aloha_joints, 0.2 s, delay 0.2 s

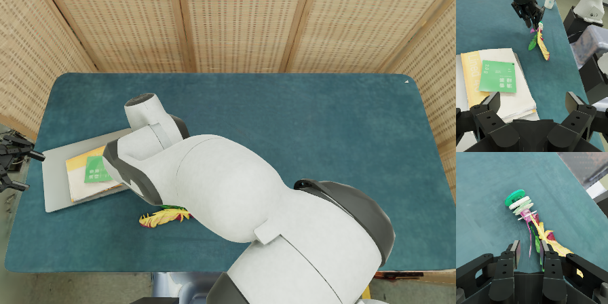R joints 40 39 2 -97 9 107 117, 387 135 56, -47 -19 -86, -75 61 27, 27. L joints 51 32 -7 -97 -21 84 88, 420 511 168, -19 -75 -63, -96 1 27, 85. Camera 211 0 851, 37 0 -93, 1 -100 1
[0.883, 0.560, -0.128, -1.694, -0.372, 1.471, 1.532, 1.00, 0.690, 0.678, 0.028, -1.696, 0.157, 1.865, 2.035, 0.32]

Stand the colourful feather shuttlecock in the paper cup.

[0.883, 0.559, -0.128, -1.694, -0.372, 1.471, 1.532, 1.00, 0.692, 0.686, 0.031, -1.719, 0.152, 1.915, 2.016, 0.32]
